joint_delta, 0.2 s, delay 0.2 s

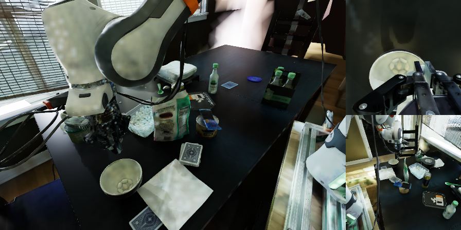R joints -10 37 44 -110 -34 131 -126, 520 322 117, -3 -1 -100, 1 -100 1, 11. Camera 185 486 467, 50 -64 -58, -80 -59 -3

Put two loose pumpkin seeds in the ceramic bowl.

R555516471475459557583489
